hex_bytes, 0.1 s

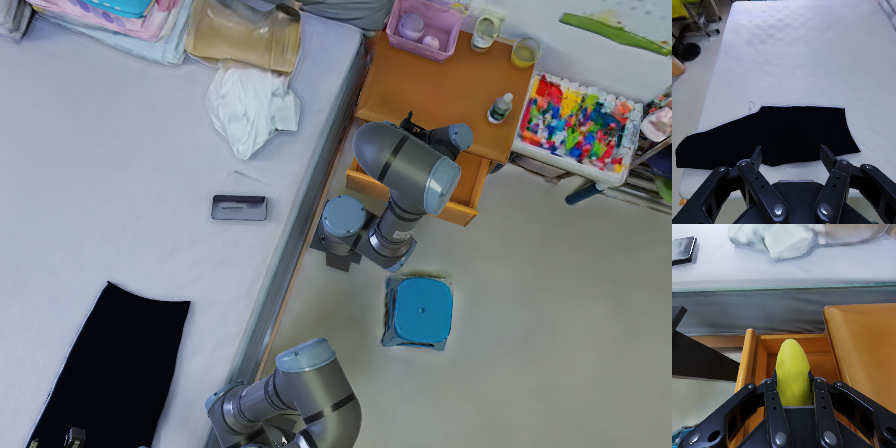R 174 1726 631, -55 82 17, 32 2 95, 42. L -587 1302 -217, -45 88 16, 34 0 94, 88. Camera 1718, 0 98 22, 100 0 0

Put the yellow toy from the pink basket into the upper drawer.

7E27FE82C800800800FC3800800800800800800000
